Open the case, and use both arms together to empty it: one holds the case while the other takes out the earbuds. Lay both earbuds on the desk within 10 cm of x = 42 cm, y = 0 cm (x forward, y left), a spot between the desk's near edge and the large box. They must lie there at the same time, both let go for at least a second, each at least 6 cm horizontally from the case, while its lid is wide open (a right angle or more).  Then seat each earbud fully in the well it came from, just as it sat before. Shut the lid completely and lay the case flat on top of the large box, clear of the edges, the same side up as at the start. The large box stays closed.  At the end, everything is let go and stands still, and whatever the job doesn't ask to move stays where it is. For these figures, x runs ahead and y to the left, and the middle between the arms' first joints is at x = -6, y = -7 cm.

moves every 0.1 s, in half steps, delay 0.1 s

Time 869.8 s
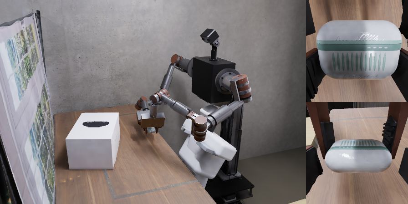C520 R497696658517537409402500481072e524692787 L498700652492592538598501518062e564650580

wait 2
R498500499
hold
R499500497
R499500497497500501500
R501500498e486498510
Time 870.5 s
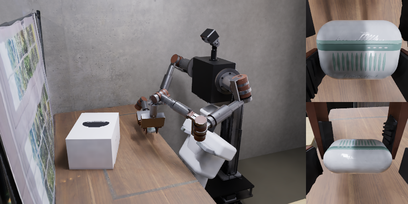C520 R497696658517537409402499481072e524692787 L498700652492592538598501518062e564650580

Re484498509
hold
hold
R497502501500500500495
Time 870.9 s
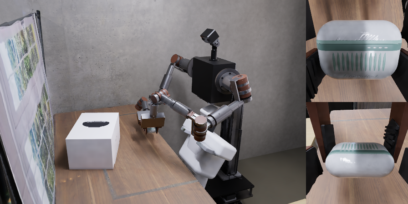C520 R497696657517536408402499481072e523692788 L498700652492592538598500519062e564650580

R500500500500500500495
R500500500500500500494
R500500500500500500494
R500500500500500500494
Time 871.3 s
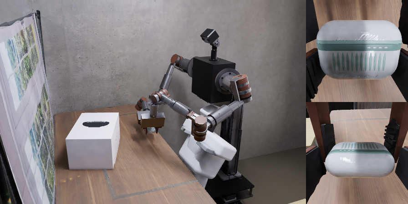C520 R497696657517536408402499481065e523692788 L498700652492592538598501519062e564650580

R500500500500500500494
R500500500500500500494
R500500500500500500495
R500500500500500500495
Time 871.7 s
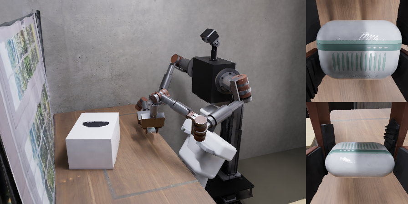C520 R497696657517536408402499481062e523692788 L498700652492592538598501519062e564650580

R498500506500500500507
R497502514498500499500
R497502514494500498500
R500502513494500500500
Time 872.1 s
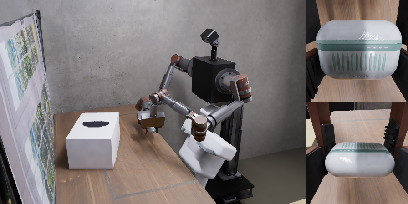C520 R498695658518534408402499481062e523693789 L498699654492592539598500519062e563650580

R500506513492500497500
R498512512492500497500e500512523
R499512508492500497500e500510519 L499500496
R501512504490500498500 L499500496
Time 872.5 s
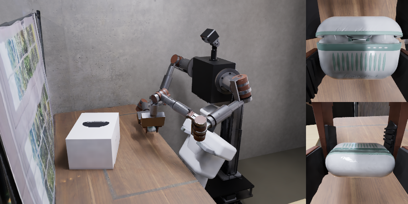C520 R498695660519528406402500481062e524695792 L498699654493592540599501517062e563650580

R501514503490500498500
R501516504492500497500
R499514502494500498500
R500514500494500498500
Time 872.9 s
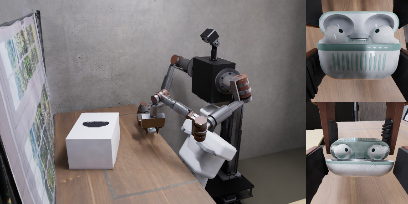C520 R498697661519521404402499480061e527697794 L499701653493592538598500518062e564651580

R500508500
R500504500e494500506
Re491500507
hold
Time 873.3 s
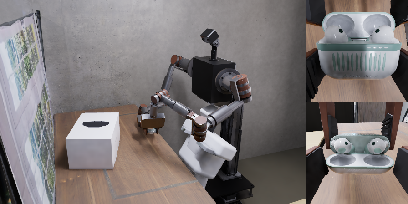C520 R497699661519519404402499481061e527698794 L498701653493592538598500518062e564651580

hold
R500502500500500500514
R500502500500500500509
hold
